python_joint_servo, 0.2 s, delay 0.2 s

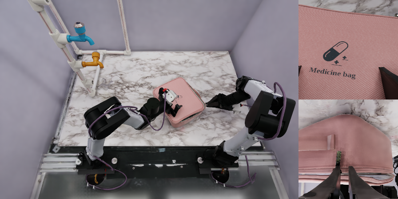R joints -22 99 63 -61 -27 73, 279 -299 86, 6 48 -88, -99 11 0, 11. L joints -55 112 45 64 -1 0, 298 -106 111, 58 -81 -7, -81 -58 0, 89. Camera -110 44 852, 49 -1 -87, -1 -100 0
right.servo_j([-0.389, 1.727, 1.092, -1.070, -0.477, 1.267])
right.gripper.move(0.011)
left.servo_j([-0.959, 1.962, 0.778, 1.119, -0.011, 0.001])
left.gripper.move(0.089)

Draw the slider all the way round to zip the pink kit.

right.servo_j([-0.256, 1.930, 1.400, -1.253, -0.338, 0.988])
right.gripper.move(0.008)
left.servo_j([-0.963, 1.969, 0.774, 1.058, -0.024, -0.003])
